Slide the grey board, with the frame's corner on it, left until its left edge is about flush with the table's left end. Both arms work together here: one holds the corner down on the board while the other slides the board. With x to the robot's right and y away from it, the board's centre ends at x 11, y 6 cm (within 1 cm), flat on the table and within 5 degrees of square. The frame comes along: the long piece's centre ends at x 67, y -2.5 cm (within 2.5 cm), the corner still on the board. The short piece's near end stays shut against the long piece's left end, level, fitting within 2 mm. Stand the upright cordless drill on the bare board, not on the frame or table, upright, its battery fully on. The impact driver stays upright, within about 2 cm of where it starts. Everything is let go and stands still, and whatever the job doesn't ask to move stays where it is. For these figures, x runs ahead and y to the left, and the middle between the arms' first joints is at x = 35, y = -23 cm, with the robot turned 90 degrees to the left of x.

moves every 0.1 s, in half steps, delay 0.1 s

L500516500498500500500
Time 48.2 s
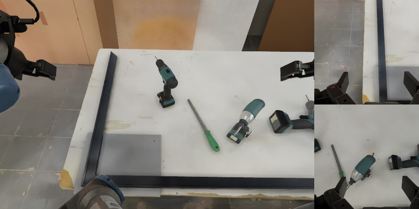C554 R598613355503588548600499495087 L414613357500588547600500499088

L498560500491500498500
L501624496483500497500
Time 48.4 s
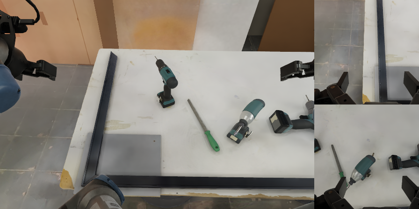C554 R598613355503588548600499495087 L414616357500589546600500499088

L507686486474498495500
L520730469469500496500
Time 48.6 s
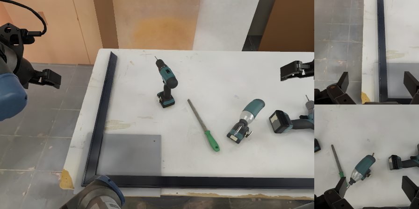C554 R598613355503588548600499495087 L414631356502592539600499499088

L532754448465500497500
L547762421461502500500
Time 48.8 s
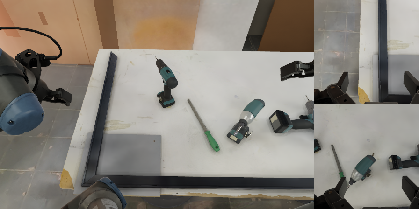C554 R598613355503588548600499495087 L417654352503596529600497499088

L556752398462500502500
L560724385464502504500
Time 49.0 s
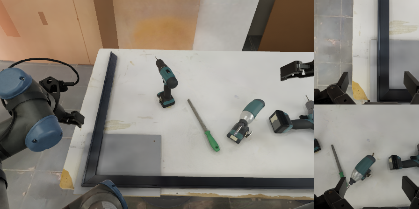C554 R598613355503588548600499495087 L422678343502599516600498499088

L555688384470502504500
L544640399476504503500
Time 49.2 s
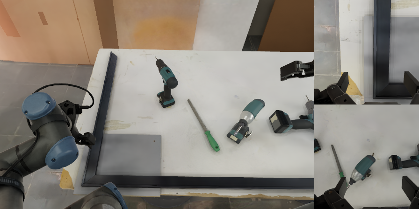C554 R598613355503588548600499495087 L427696333501600506600499499088

L528586431486502503500
L512536469494502501500
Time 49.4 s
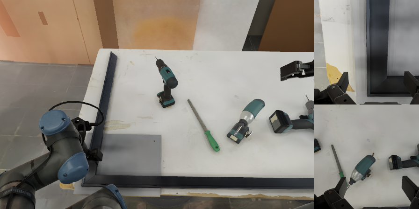C554 R598613355503588548600499495087 L430706325501600500600499498088

L502508491
hold
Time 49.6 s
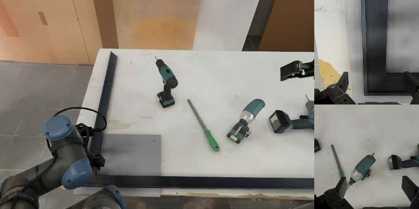C554 R598613355503588548600499495087 L431707324500600500600500498088

hold
hold
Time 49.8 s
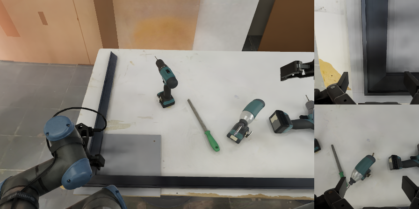C554 R598613355503588548600499495087 L430707324500600500600500498088

hold
R484514512498494498500
R437552540491474494500
R368612573483446487500
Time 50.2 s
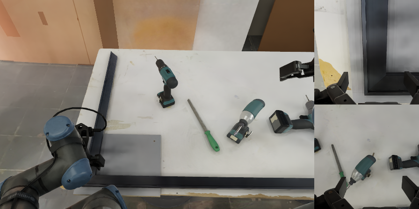C554 R595616357502589546600498499087 L430707324500600500600500498088

R297672586475420481500
R352628554483442487500
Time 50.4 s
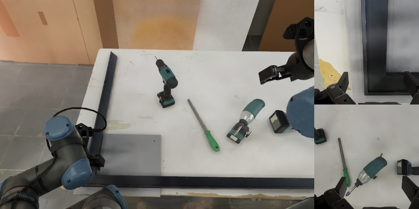C554 R578630365497592540597494523087 L430707324500600500600500498088

R325656531480430484500
R293696497475414481500
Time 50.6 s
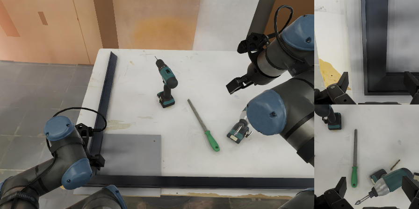C554 R567640368494593535592492538087 L430707324500600500600500498088

R312678492478424482500
R327680453480424482500
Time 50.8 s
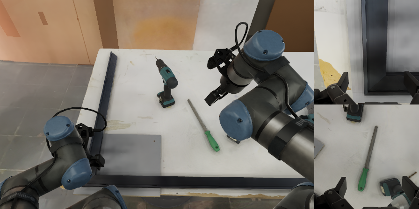C554 R543663367492597523573490568087 L430707324500600500600500498088

R331696415480414482500
R350678419480422482500
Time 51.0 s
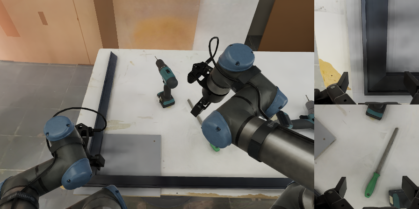C554 R529678361493599516555491583087 L430707324500600500600500498088

R390652407483432485500
R413642396485436487500
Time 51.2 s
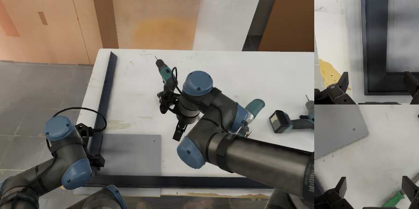C554 R520689355494599510539493592087 L430707324500600500600500498088

R407668370482424483500
R453604412488452490500
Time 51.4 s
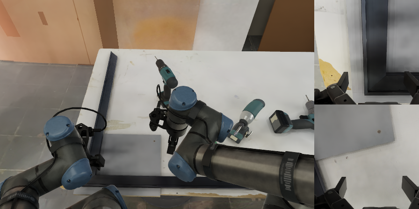C554 R510706342498600502513498599087 L430707324500600500600500498088

R482544461495478495500
R496510491498494498500
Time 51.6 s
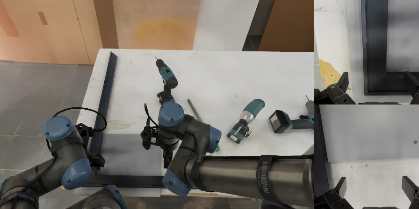C554 R508712337500600500504500600087 L430707324500600500600500498088

hold
hold
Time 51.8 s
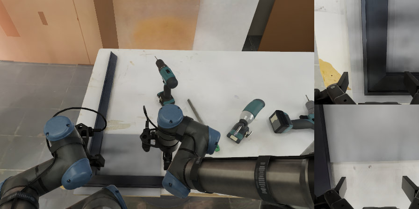C554 R508712337501600500503500600087 L430707324500600500600500498088

hold
hold
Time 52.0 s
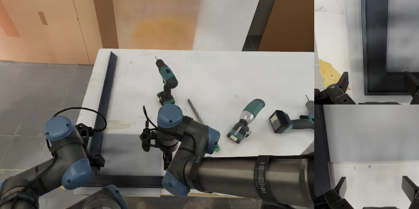C554 R508712337501600500503500600087 L430707324500600500600500498088

R494506501 L500510502500500500472
R492514502 L502518502500498500472
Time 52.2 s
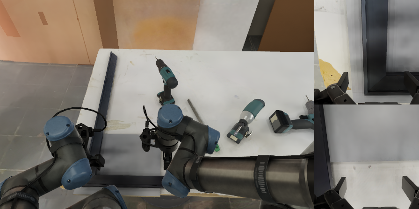C554 R508712337501600500503500600087 L430707324500600500600500498086

R492524502 L502526502500498500474
R494528499 L502526500500500500489
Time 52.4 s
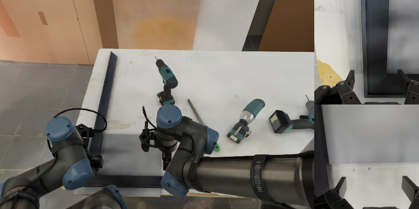C554 R507714338500600500503500600087 L431709324500600500600500499059

R496528499 L500524500
R496526499 L500522500
